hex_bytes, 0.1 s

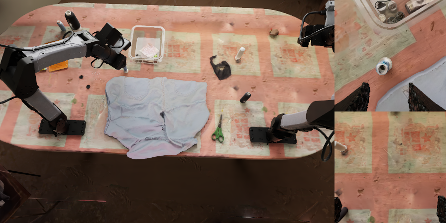R 528 656 521, 3 88 47, 100 -1 -5, 94. L -206 864 563, 25 93 28, 81 -4 -59, 41. Camera 962, 0 94 35, 100 0 0

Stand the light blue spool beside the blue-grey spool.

80080080080080080000080080080080C7F58008EA
